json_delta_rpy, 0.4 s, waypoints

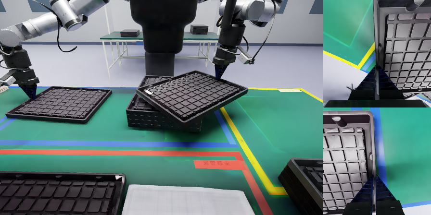R 230 -664 19, 15 -2 -99, -12 -99 0, 8. L 226 262 130, 1 -3 -100, 61 -79 3, 9. Camera 915 -4 406, -84 0 -54, -1 100 1

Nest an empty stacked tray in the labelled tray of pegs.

{"right": {"position": {"x": -0.1, "y": 0.0, "z": -0.1}, "grip": 0.00}, "left": {"position": {"x": 13.4, "y": -28.5, "z": 0.7}, "rotation": {"roll": 0.0, "pitch": -0.1, "yaw": -16.8}, "grip": 0.00}}
